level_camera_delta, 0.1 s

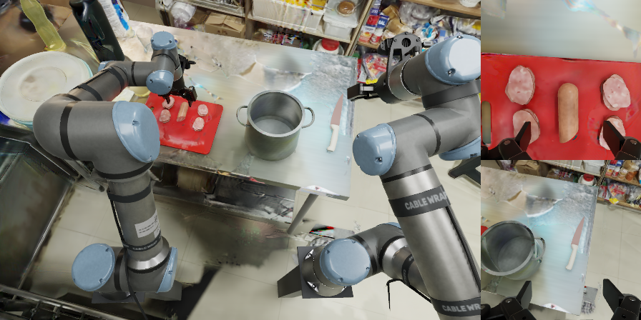R 340 594 497, 0 88 48, 100 -1 2, 88. L -236 950 753, 0 100 0, 99 0 -17, 88. Camera 1022, 1 89 46, 100 -1 0

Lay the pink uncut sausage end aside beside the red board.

L501502501500499500491
